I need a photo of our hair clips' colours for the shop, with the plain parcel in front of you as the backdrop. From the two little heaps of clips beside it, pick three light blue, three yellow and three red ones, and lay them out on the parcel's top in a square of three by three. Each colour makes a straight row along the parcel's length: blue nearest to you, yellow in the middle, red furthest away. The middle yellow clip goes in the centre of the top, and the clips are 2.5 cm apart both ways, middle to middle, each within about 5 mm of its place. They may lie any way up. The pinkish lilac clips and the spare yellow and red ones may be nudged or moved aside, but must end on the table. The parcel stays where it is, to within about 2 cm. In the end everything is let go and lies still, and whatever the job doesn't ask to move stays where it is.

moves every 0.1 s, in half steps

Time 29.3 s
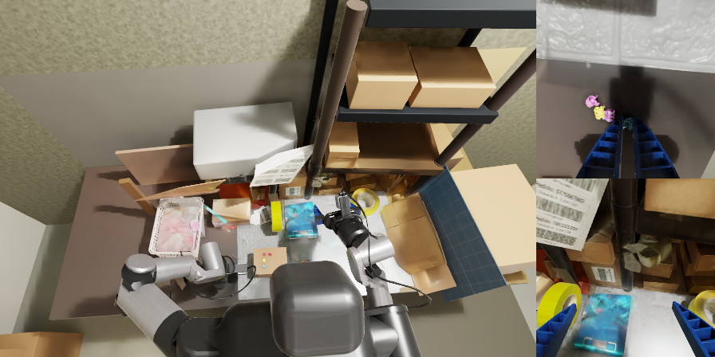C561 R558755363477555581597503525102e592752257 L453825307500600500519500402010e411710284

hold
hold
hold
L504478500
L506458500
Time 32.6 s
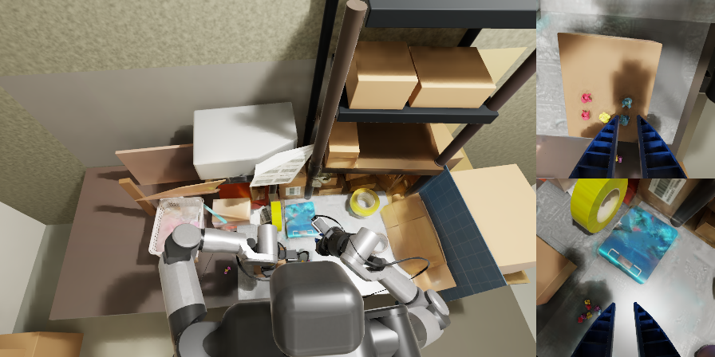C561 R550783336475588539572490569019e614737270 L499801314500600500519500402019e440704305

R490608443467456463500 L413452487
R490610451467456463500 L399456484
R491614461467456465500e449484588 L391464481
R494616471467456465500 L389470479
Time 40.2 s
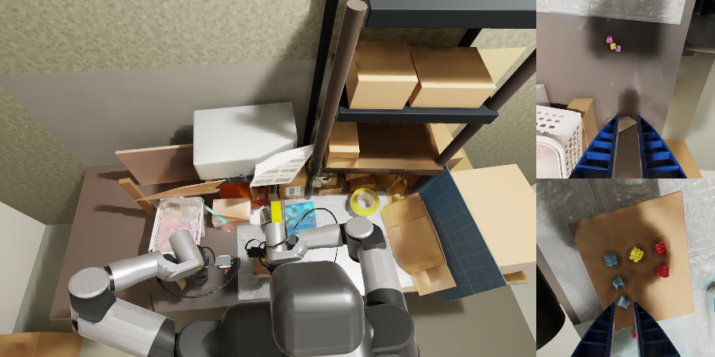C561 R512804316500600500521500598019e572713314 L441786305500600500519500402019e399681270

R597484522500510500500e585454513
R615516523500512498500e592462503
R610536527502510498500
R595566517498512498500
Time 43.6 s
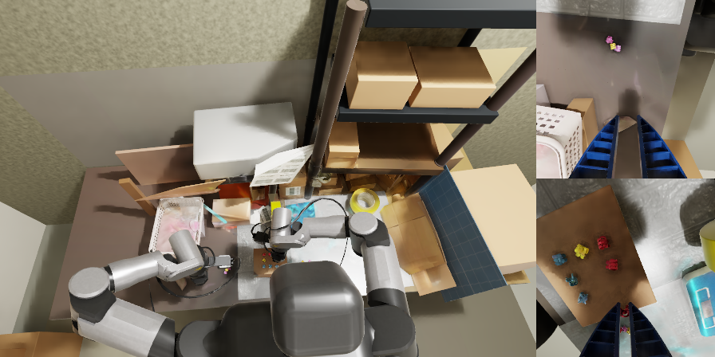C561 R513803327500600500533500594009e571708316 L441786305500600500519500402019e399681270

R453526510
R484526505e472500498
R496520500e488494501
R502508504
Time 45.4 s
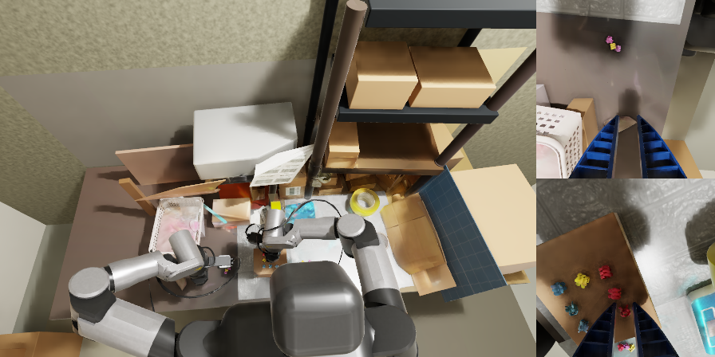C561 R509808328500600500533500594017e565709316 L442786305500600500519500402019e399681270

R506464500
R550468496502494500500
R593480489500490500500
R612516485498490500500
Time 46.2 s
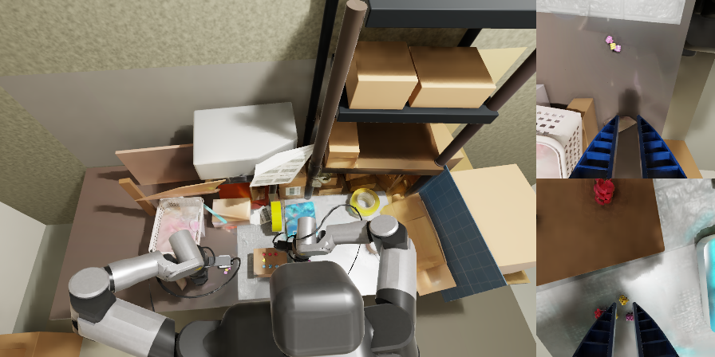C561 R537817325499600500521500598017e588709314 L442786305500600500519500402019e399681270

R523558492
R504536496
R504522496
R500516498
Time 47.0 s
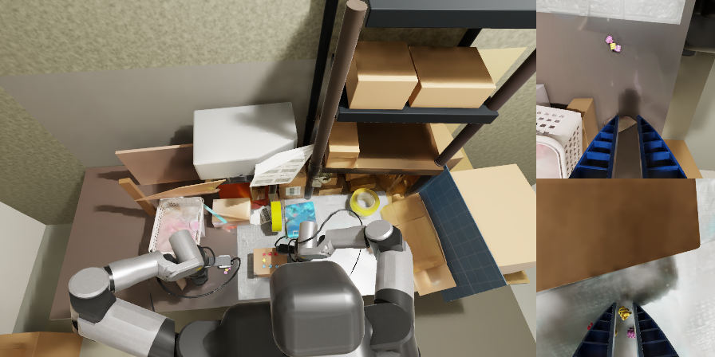C561 R538825324499600500522500598017e587714312 L442786305500600500519500402019e399681270

hold
R502502498500498500488
R502502498500498500488
R500500498500498500495
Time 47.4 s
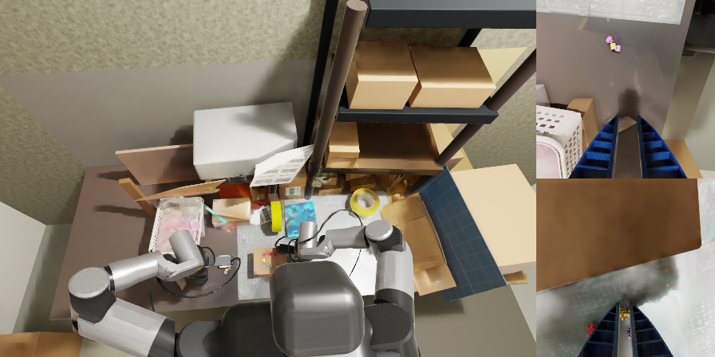C561 R538825324499600500521500598010e588714312 L442786305500600500519500402019e399681270

hold
hold
hold
R500478500500502500491
R498456500500504500491
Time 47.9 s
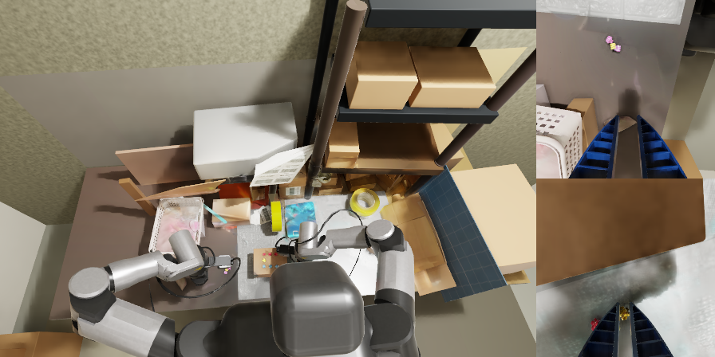C561 R538823323500600500522501598010e588713313 L442786305500600500519500402019e399681270

R474424504500518500491
R454406502500530500491
R423412504504530502491
R409426503502530500491
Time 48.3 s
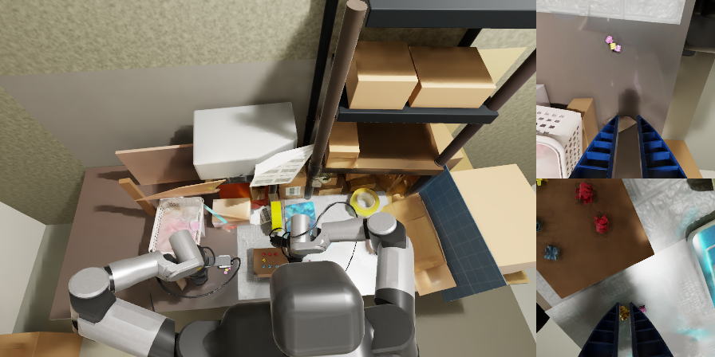C561 R528806323501600499542500591010e584707315 L442786305500600500519500402019e399681270

R392456496500530502491
R388480501502532502491
R422510496502522500491
R456530501502512500491
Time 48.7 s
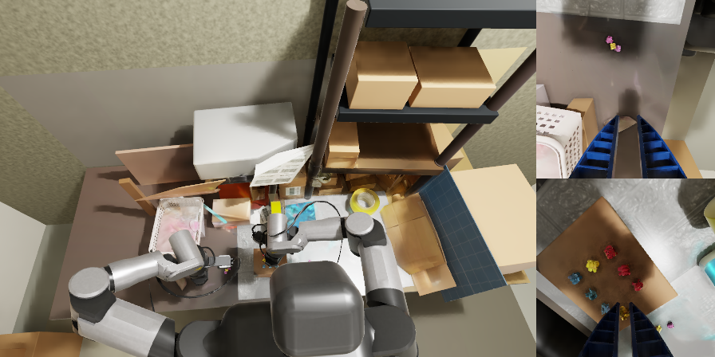C561 R510804322500600500558500581010e569708316 L442786305500600500519500402019e399681270

R484530501500506500491
R496520500e486496501
R500508502e492490503
R502500506
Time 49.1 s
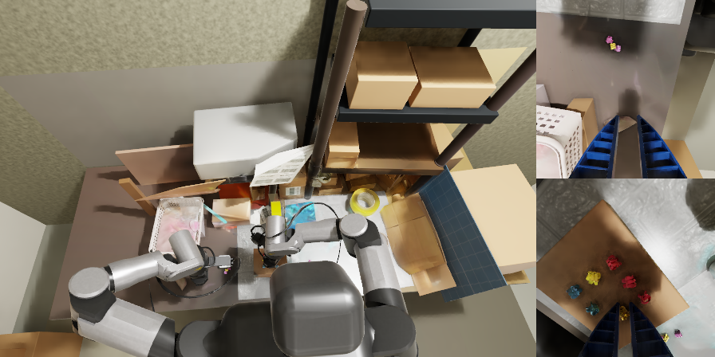C561 R509808321500600500560501580010e566709316 L442786305500600500519500402019e399681270

R498498504
R498498504
R498498504
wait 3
R500500500500500500514
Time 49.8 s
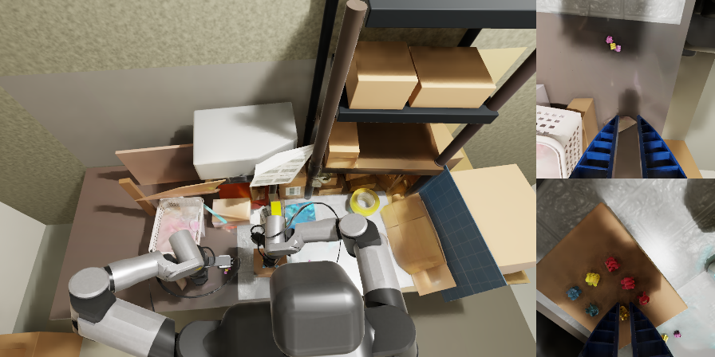C561 R509808322500600500560500580011e566709316 L442786305500600500519500402019e399681270

R500500500500500500509
R500500500500500500506
hold
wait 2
R506484500500498500500
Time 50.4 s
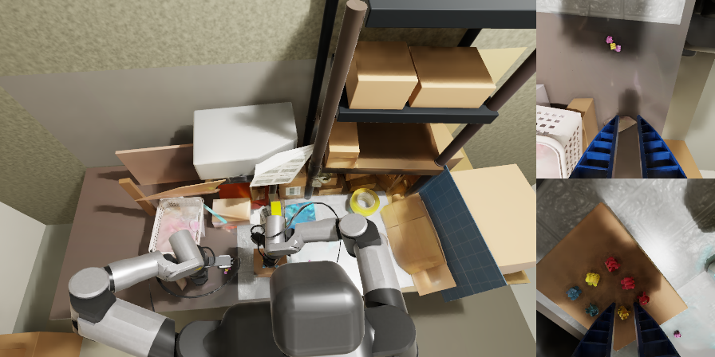C561 R509807322500600500560500580019e567708316 L442786305500600500519500402019e399681270

R510466499500494500500
R540470497500462500500
R569484493500432500500
R587502493500428500500
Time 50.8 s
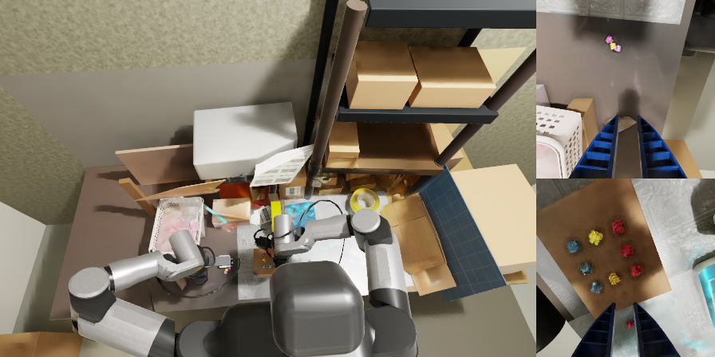C561 R519803321499600500529500596019e575704317 L442786305500600500519500402019e399681270

R585514493500428500500
R585526489500428498500
R581532486498428498500
R575544486498428500500
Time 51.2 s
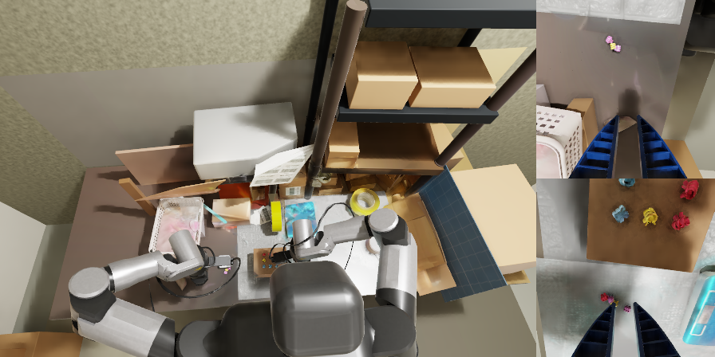C561 R535808321499600501473499596019e587702316 L442786305500600500519500402019e399681270

R571552490498428500500
R553556486498440498500
R533554491498450498500e522542482
R517532493498472500500e515536485
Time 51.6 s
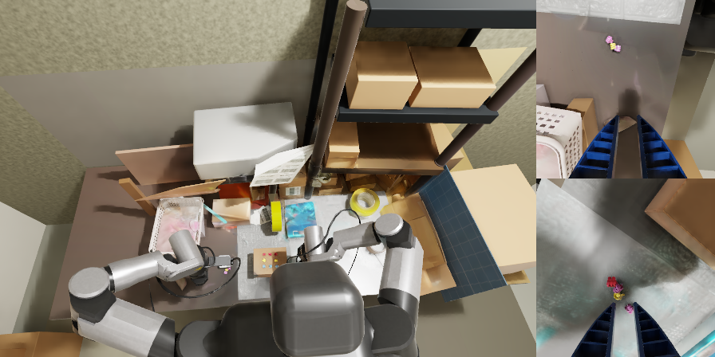C561 R544818320500600500435500576019e593705314 L442786305500600500519500402019e399681270

R505512492
hold
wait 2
R500506498
R502510496
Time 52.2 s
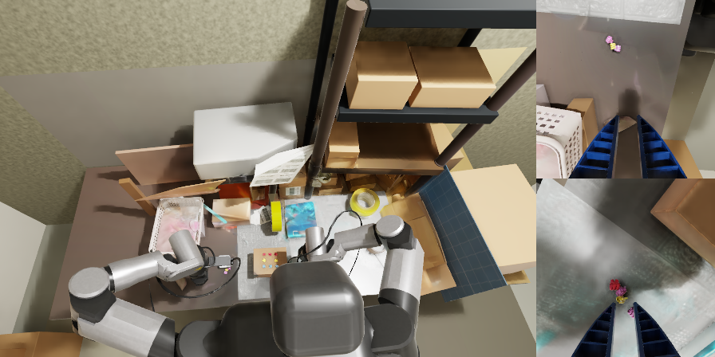C561 R544820319500600500435500576019e594707313 L442786305500600500519500402019e399681270

R502512496
R502514494
R502512496e507522490
R502512496e507524489
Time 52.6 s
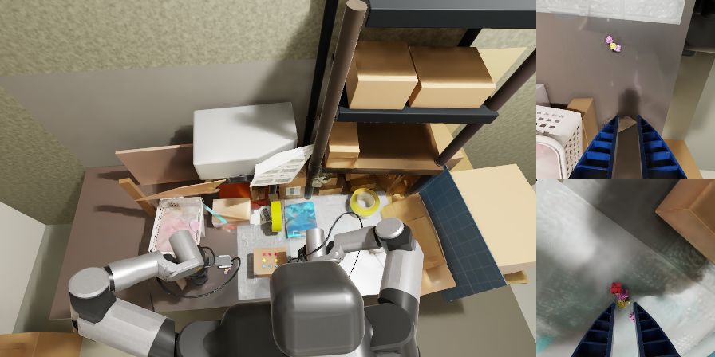C561 R544822319499600500434500576019e594709312 L442786305500600500519500402019e399681270

R500512496
R502512498
R500510498
R500510498
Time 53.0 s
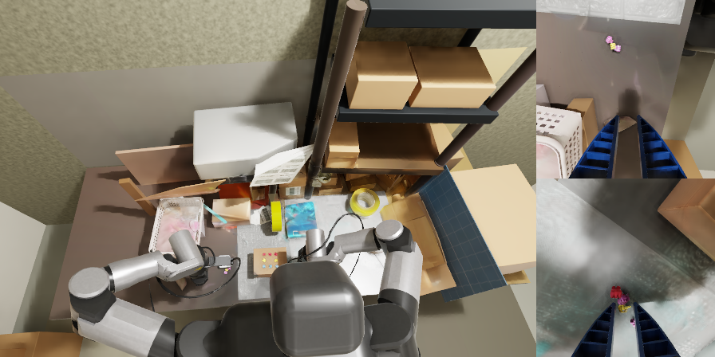C561 R544824319500600500435500576019e594711311 L442786305500600500519500402019e399681270

R500512498
R500508496
R500504496
hold
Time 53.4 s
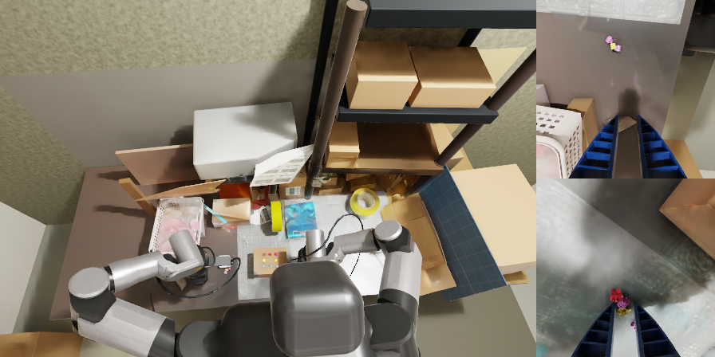C561 R544825319500600500435500576019e594712311 L442786305500600500519500402019e399681270

hold
hold
R500502498500500500487
R500500498500500500487
R500500498500500500495
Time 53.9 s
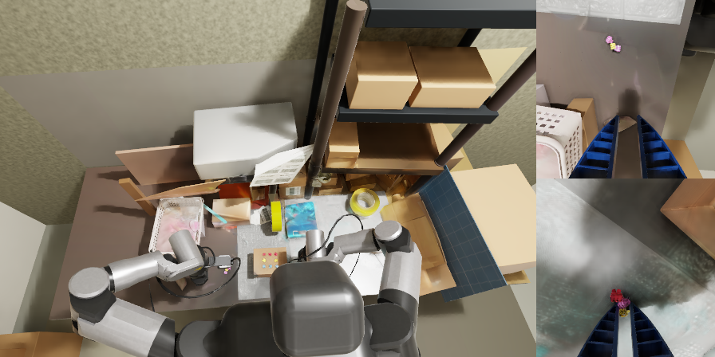C561 R544825319500600500435500576011e594712311 L442786305500600500519500402019e399681270

hold
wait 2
R498478500
R496456500
R471428510
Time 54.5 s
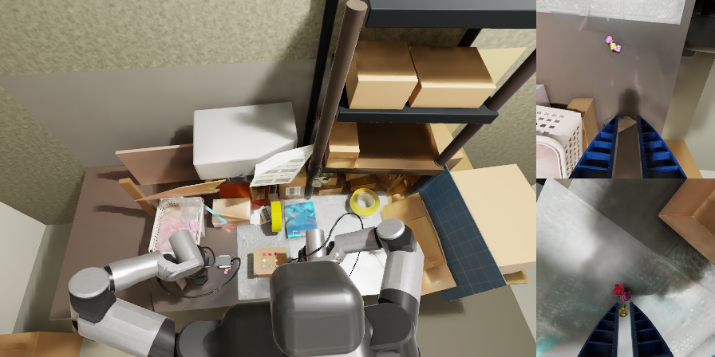C561 R544819318500600499435501576011e594709312 L442786305500600500519500402019e399681270

R451412510500498500490
R423418514
R407434515504496500490e438488521
R397454514e420498518
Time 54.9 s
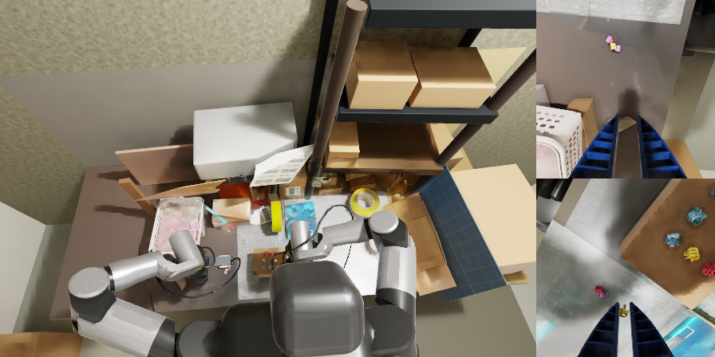C561 R528805319501600499434501575011e584704316 L442786305500600500519500402019e399681270

R391466513502496502490
R390484515
R390498515
R423518510500498500490
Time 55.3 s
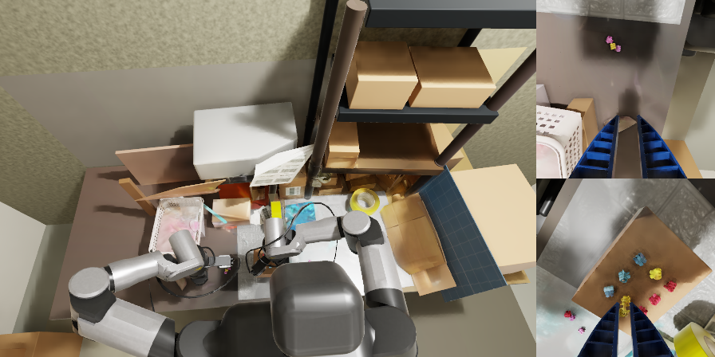C561 R507803321500600500432500573011e566706317 L442786305500600500519500402019e399681270

R453530508
R484528505
R496518502e486498499
R500508504e492492501
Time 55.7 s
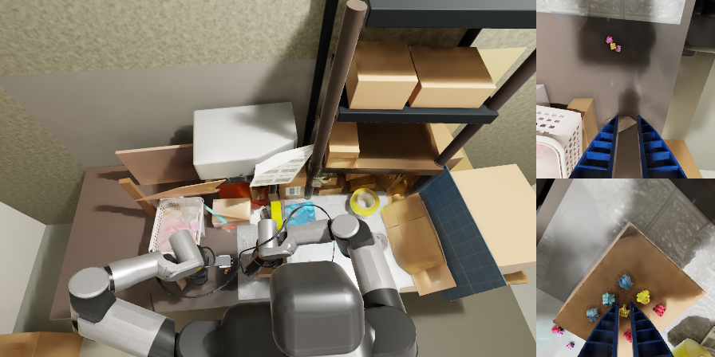C561 R503808321500600499432501573011e560708315 L442786305500600500519500402019e399681270

R500500506
R500498504
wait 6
R500500500500500500514
R500500500500500500508
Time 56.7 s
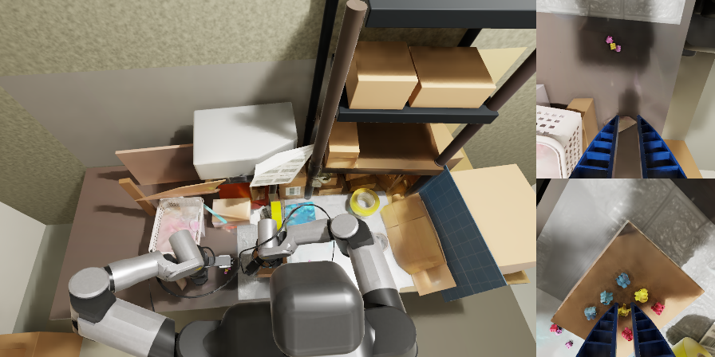C561 R503808322500600500432500573016e560708315 L442786305500600500519500402019e399681270

R500500500500500500505
hold
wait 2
R502482500
R504466500
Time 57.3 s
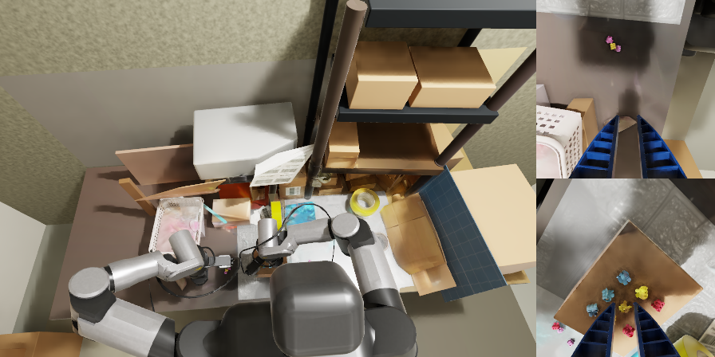C561 R503806322500600499432500573019e562706316 L442786305500600500519500402019e399681270

R534452505
R562448505
R586456507
R594466505
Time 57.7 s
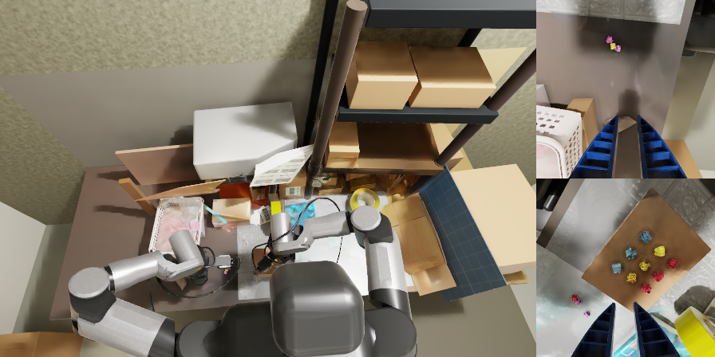C561 R517796323500600500432500573019e575699318 L442786305500600500519500402019e399681270

R604476506
R606484504e595464489
R606490502e592466481
R606492504
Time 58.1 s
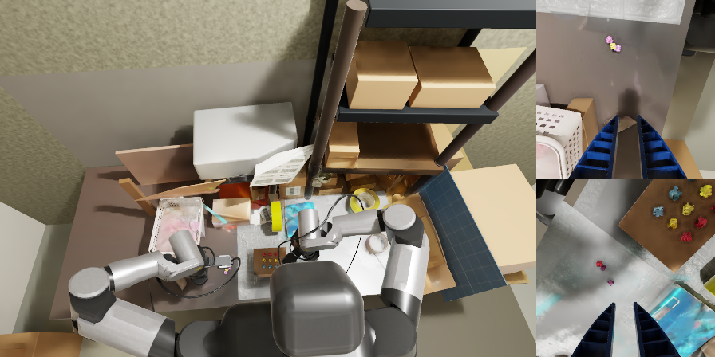C561 R538793325500600500432500573019e594692316 L442786305500600500519500402019e399681270

R592498503
R580502500
R544502497
R516502497
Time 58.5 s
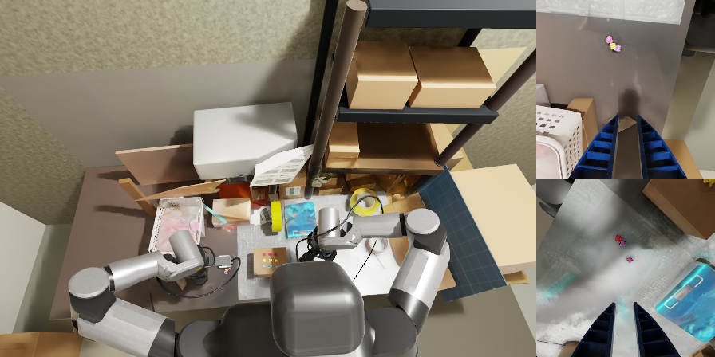C561 R551792325500600500432500573019e605689311 L442786305500600500519500402019e399681270

hold
hold
hold
hold
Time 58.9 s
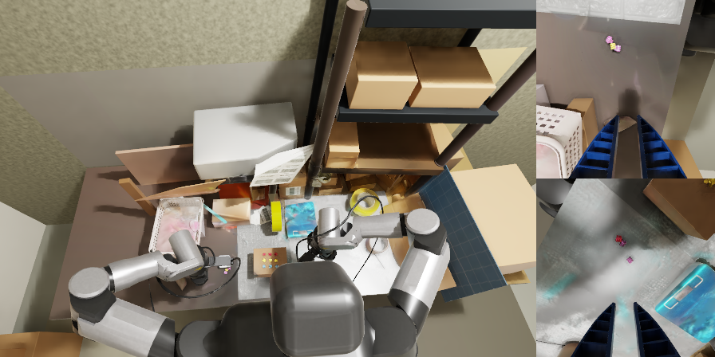C561 R551792325500600500432500573019e605689311 L442786305500600500519500402019e399681270

hold
hold
hold
hold
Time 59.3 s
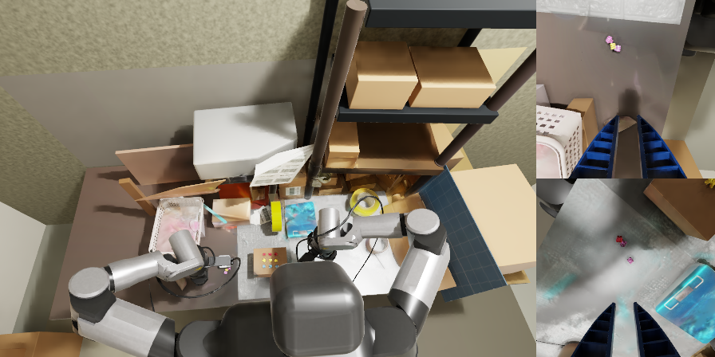C561 R551793325500600500432500573019e605689311 L442786305500600500519500402019e399681270

hold
hold
hold
hold
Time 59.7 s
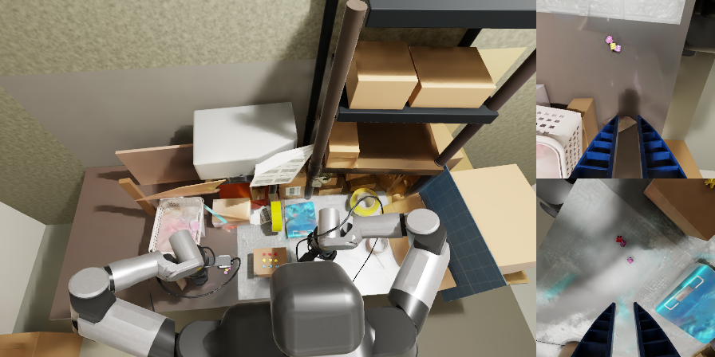C561 R551793325500600500432500573019e605689311 L442786305500600500519500402019e399681270

done
